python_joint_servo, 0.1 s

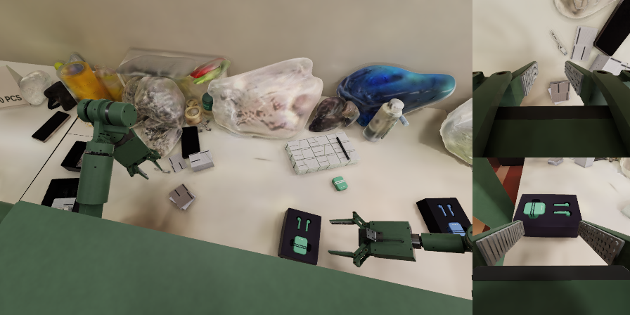R joints 97 -86 91 92 54 -95 99, 340 -247 77, 4 77 -64, 100 -5 0, 85. L joints -98 -104 94 -113 10 116 -49, 440 398 94, 8 -9 -99, 75 -65 12, 48. Torso joints 270. Base. Head 12 58. Camera 116 12 828, 52 11 -85, 20 -98 0
right.servo_j([1.700, -1.504, 1.595, 1.613, 0.946, -1.659, 1.722])
right.gripper.move(0.085)
left.servo_j([-1.712, -1.817, 1.636, -1.965, 0.171, 2.032, -0.858])
left.gripper.move(0.048)
torso.move(0.270)
base.move(0.000, 0.000, 0.000)
head.move(0.210, 1.013)

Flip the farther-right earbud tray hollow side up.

left.servo_j([-1.712, -1.817, 1.636, -1.958, 0.161, 2.026, -0.843])
left.gripper.move(0.049)
base.move(0.000, 0.000, 0.001)
